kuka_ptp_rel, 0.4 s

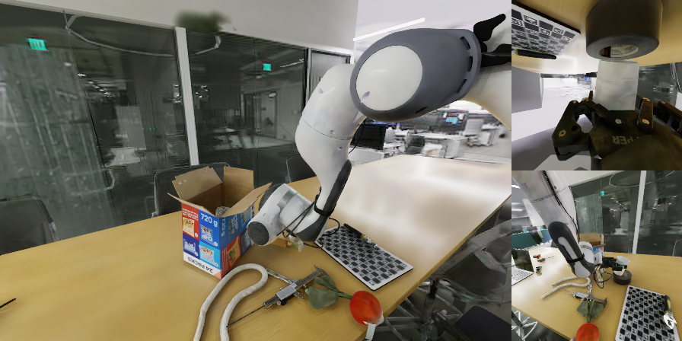R joints 21 45 -6 -106 -102 116 150, 709 -14 132, 62 -75 -24, 77 64 -1, 83. Camera 65 431 531, 88 -38 -29, -41 -91 -3

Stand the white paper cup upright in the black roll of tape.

PTP_REL {A1 -0.02, A2 0.05, A3 -0.02, A4 0.07, A5 -0.02, A6 0.00, A7 0.01}
GRIP(83.1)
